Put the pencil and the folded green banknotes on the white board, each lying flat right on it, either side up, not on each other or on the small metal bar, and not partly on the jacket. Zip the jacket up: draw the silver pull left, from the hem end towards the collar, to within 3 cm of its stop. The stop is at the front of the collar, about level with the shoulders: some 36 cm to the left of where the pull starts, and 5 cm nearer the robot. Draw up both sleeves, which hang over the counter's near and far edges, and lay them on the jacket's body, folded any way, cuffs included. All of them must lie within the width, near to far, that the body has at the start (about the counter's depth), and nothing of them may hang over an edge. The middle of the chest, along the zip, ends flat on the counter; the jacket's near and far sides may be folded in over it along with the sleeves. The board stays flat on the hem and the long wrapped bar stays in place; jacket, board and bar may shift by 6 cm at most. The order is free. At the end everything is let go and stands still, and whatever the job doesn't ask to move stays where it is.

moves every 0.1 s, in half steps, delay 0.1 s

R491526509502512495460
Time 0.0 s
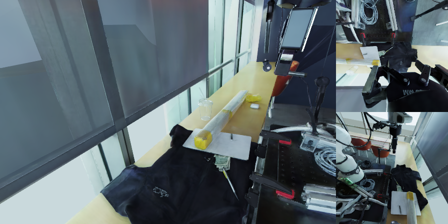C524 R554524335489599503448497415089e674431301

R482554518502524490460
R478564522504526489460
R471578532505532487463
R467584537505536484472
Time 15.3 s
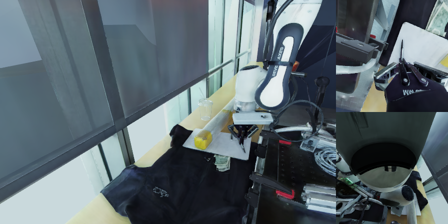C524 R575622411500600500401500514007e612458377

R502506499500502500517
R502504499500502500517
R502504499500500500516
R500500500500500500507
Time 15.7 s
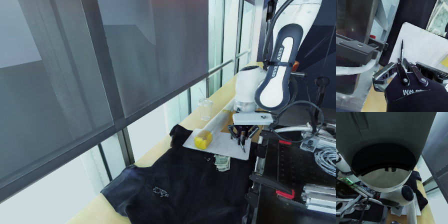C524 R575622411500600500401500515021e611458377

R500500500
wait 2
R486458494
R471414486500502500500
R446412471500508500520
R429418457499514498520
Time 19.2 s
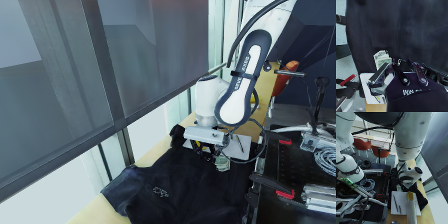C524 R529623388499600499410500544045e588464361

R497486495
R500486496
R504488498
R506488499
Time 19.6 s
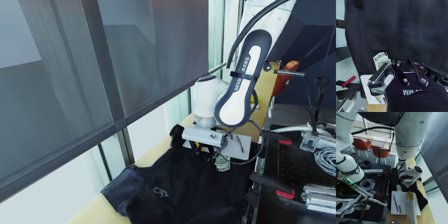C524 R528622387499600500411499546045e588464359

R509492500
R510494497
R511498495
R509498496
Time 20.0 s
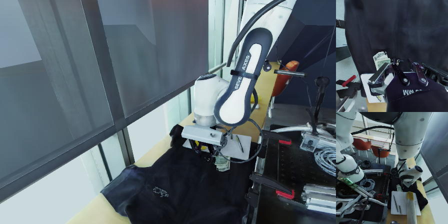C524 R528621387499600501411499547045e588463359

R505500497
hold
hold
hold
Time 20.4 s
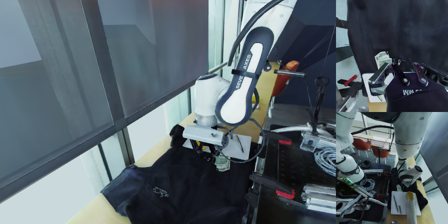C524 R529621387500600500411500546045e588463359

hold
R498500501498498501460
R498500501498498501460
R498500501498498501460
R498500501498498501469
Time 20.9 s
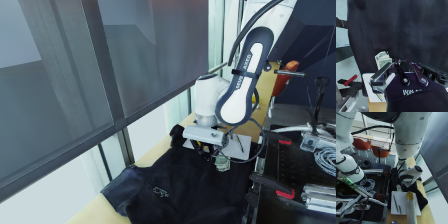C524 R529621387500600500411500546026e588463359

R498500501498498501480
R501504497497498499486
R501504497498498501486
R501504497500498500486
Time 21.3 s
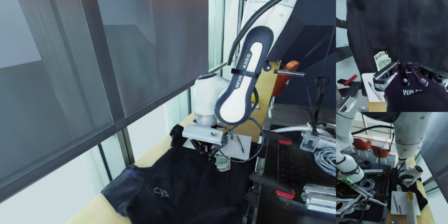C524 R529621387500600500411500547014e588463359

R501504497
R501504497
R501504497
R501504497
R501504497
R501504497
R501504497
R501504497
R501504497
R501504497
R502504499
hold
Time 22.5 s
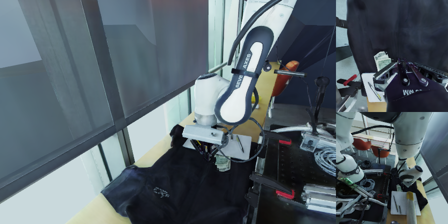C524 R529621387500600500411500546014e588463359

hold
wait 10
R487498473
R473498446
R465498430
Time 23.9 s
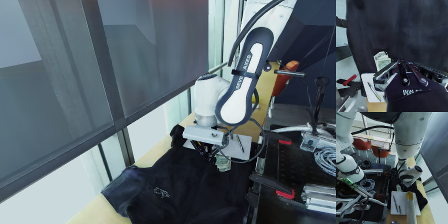C524 R529621386500600500411500545014e588463358

R457498414
R455498409
R458498416
R457498414
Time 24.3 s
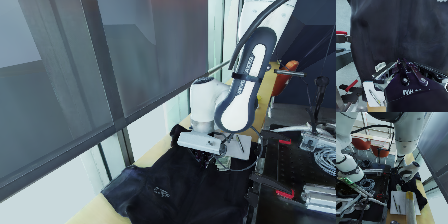C524 R523621375500600501410499544014e584463353

R457498414
R460498419
R456498417497506499490
R454500411497506499490
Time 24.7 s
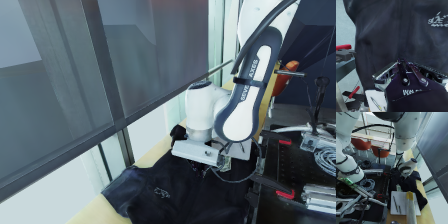C524 R518621364499600501410499544014e581463346

R457500418496506497490
R455502413498506496490
R453502410498506496490
R455502415498506496490
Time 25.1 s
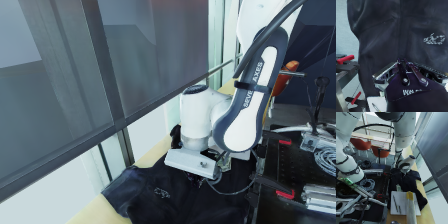C524 R512621353498600501410498544014e579464340

R454502411498506496490
R453502410498506496490
R455502415498506496490
R454502411498506496490
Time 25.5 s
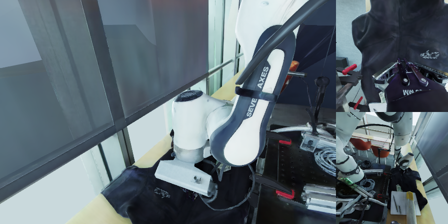C524 R506621341498600501410498544014e576465334

R452502408498506496490
R455502413498506496490
R452504408498506496490
R451504406498506496490
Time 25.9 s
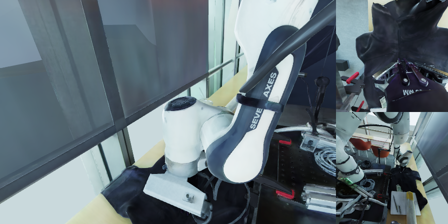C524 R501621330498600501410498544014e574467327

R453504410498506496490
R455502415498506496490
R461502426498506496490
R465502435498506496490
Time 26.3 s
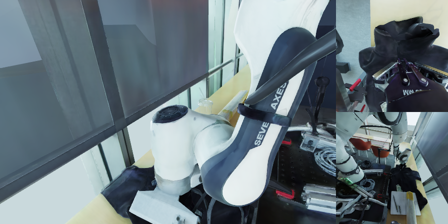C524 R495621319498600501410498543014e573469322

R472502447498506496490
R475502454496506497490
R478502460496506497490
R479500461496506497490
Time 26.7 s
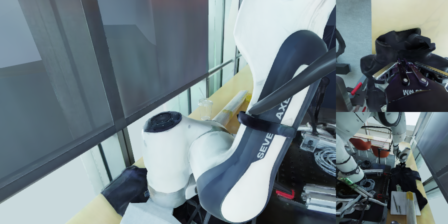C524 R492621313498600501410498543014e572471319

R479498461498506496490
R479498461498506496490
R479498461496506497490
R480500465496506497490
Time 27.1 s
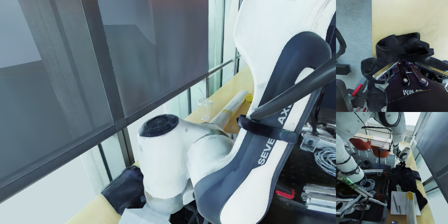C524 R491621311498600501410498543014e572472317

R483498470496506497490
R486498476496506497490
R487498478496506497490
R488498479496506497490
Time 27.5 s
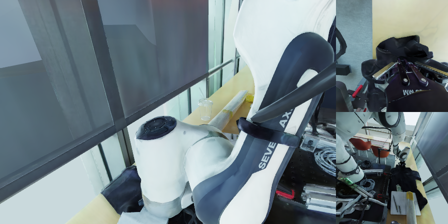C524 R490621309498600501410498543014e571473316

R488498479496506497490
R488498481496506497490
R490500485
R493500490
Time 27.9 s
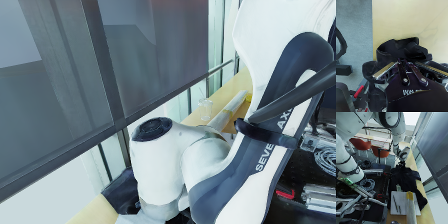C524 R489621307500600501411500545014e571473316

R496500497
hold
hold
hold
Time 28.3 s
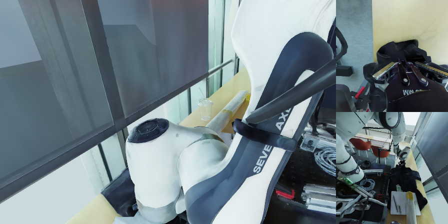C524 R489621306500600500411500546014e571474316

hold
hold
hold
hold
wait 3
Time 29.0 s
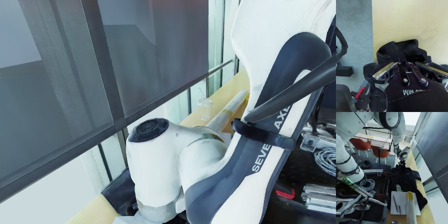C524 R489621306500600499411501546014e571474316

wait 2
R500498500501498502527
R500498500501498502527
R500498500501498502526
R500498500501498502516
